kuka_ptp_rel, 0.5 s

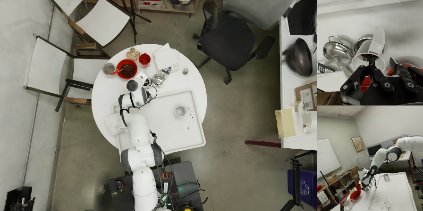R joints -6 70 0 -61 -10 149 11, 830 -98 73, 30 -13 -95, 16 98 -9, 46. Camera 419 -137 1506, 14 -4 -99, -23 -97 0

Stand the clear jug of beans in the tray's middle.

PTP_REL {A1 0.15, A2 -0.06, A3 -0.21, A4 -0.18, A5 -0.11, A6 0.25, A7 0.22}
GRIP(0.0)
